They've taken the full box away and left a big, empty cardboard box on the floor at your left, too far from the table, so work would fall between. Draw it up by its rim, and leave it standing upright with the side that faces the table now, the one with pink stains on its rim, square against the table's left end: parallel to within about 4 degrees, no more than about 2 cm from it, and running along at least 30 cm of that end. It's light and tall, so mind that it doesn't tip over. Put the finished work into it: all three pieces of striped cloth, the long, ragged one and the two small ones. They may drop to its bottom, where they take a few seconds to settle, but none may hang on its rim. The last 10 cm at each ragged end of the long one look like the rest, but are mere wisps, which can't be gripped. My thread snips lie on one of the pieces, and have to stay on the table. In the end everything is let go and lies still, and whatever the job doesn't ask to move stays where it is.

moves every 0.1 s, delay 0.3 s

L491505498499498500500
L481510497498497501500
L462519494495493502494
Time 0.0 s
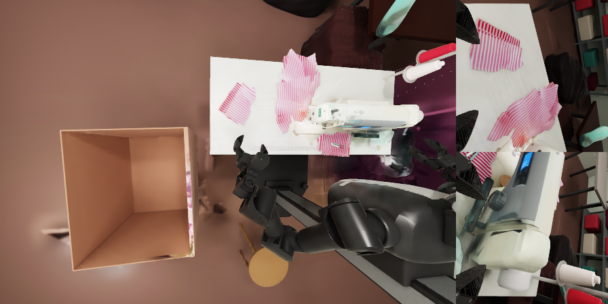C599 R775685261470558576593502536093e739664152 L556684262533559574591501458092e587663152

L449526492493490502494e479490499
L443530491493489502490e476489500
L442531489492490502493
L442530489492490502491
L442529491493489502494
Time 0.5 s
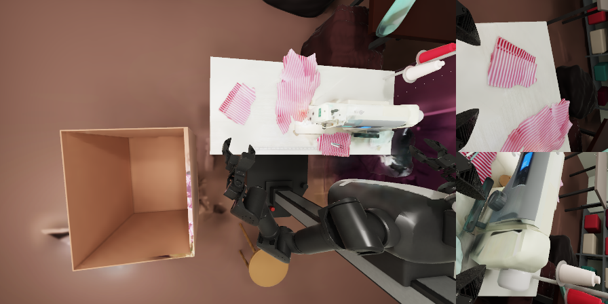C599 R775685261470558576593502536093e739664152 L536694258522566572596501470086e581661153

L443530491493489502491
L443530491493490502494
L444530491493490502492
L444530491493490502494
L448530493494491501493
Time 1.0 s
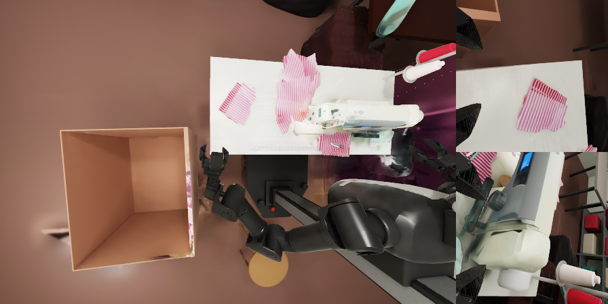C599 R775685261470558576593502536093e739664152 L507710251506576565599501489074e570658159

L450531494495492501495
L459531497497495501500
L466531499
L478523500
L486515500
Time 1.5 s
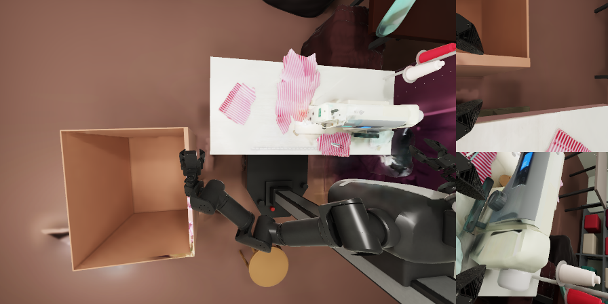C599 R775685261470558576593502536093e739664152 L481725247495582558600504503065e559656170

L494507501
L498503500
hold
hold
hold
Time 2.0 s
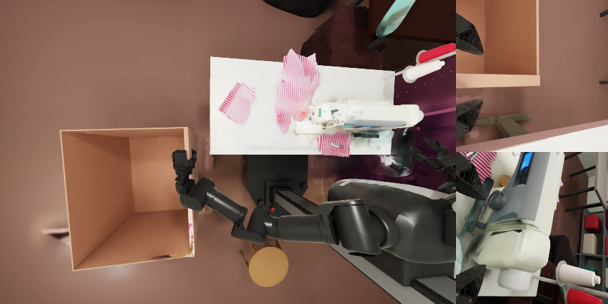C599 R775685261470558576593502536093e739664152 L474732246495582557600503504065e554654178

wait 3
L501507501
L502515501
L504525499
L504532498499499499500
L503526498
L503516500
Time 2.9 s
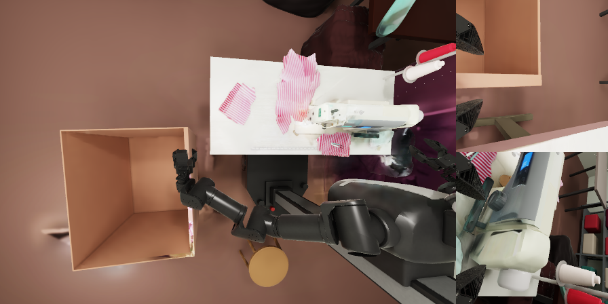C599 R775685261470558576593502536093e739664152 L474737247495582558600504503065e554654180

L500506500500500500460
L500503499500500500460
L500501499499500500460
L500500500499500500472
L500499501500500500484
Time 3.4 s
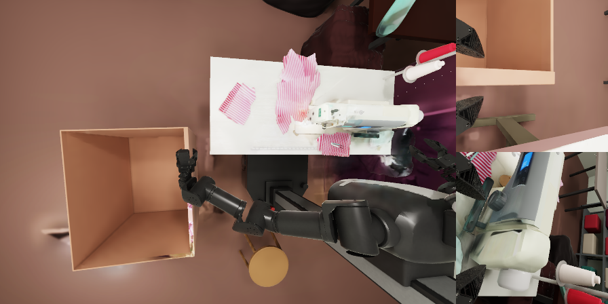C599 R775685261470558576593502536093e739664152 L475745247495582557600503504037e553655184

L500499501500501500485
L500499501500501500486
L500499501500500501485
hold
hold
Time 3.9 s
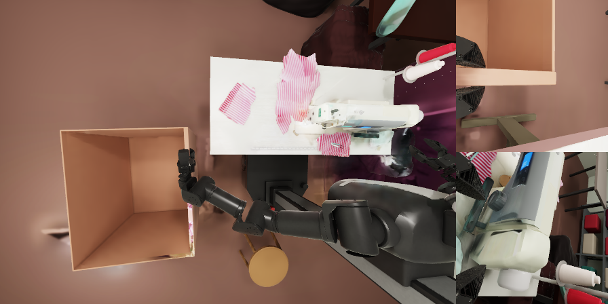C599 R775685261470558576593502536093e739664152 L475745246495582556600503504025e553655184

hold
hold
L501499503
L502498506
L504497512
L506496518
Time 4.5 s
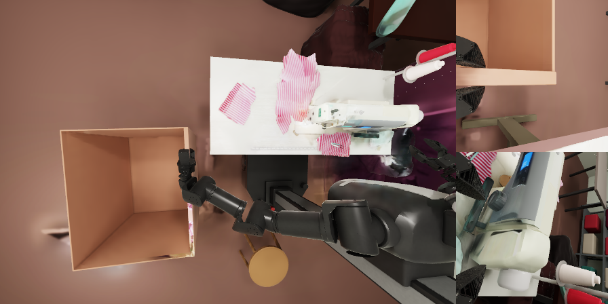C599 R775685261470558576593502536093e739664152 L475745246495583556600503505025e554655184

L509496527
L511496533
L500500500500500500490
L500500500500500500490
L498501503
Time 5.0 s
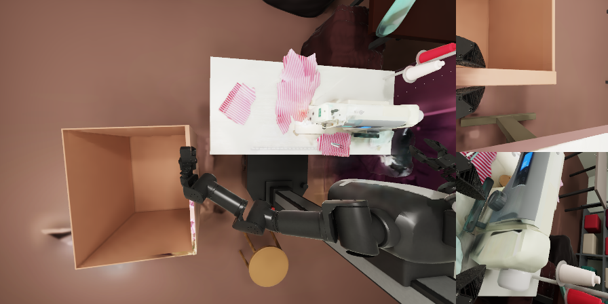C599 R775685261470558576593502536093e739664152 L477745250495583555600503505025e554656184

L497500502
L498500501
L498500500
L498500500
L498496501
